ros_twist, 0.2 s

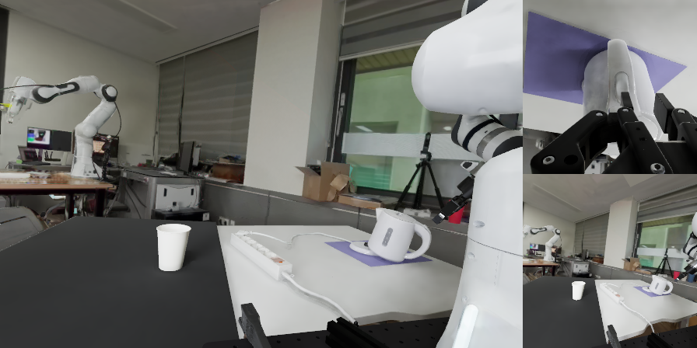R 492 -479 183, 50 29 -82, -50 86 0, 28. Camera -168 338 311, 96 -27 -4, -27 -96 10

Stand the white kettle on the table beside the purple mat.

twist: {linear: {x: -0.001, y: -0.023, z: -0.011}, angular: {x: 0.05, y: -0.16, z: 0.03}}
gripper: {position: 0.069}
